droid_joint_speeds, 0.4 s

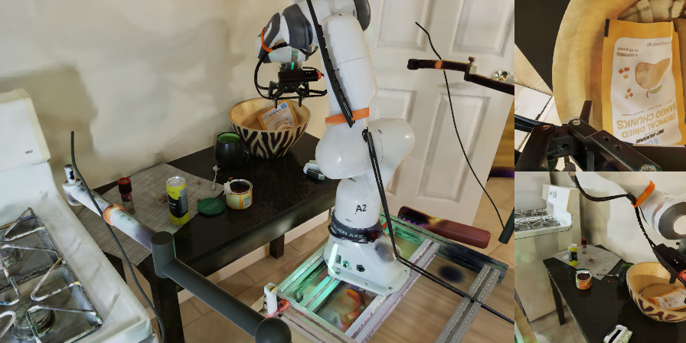R joints -18 29 -21 -100 14 132 -6, 549 -410 169, 7 -6 -100, 63 78 0, 88. Camera -426 849 859, 57 -63 -52, -74 -67 0

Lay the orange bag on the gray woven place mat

[0.00, 0.00, 0.00, 0.00, 0.00, 0.00, -0.01, 0.00]
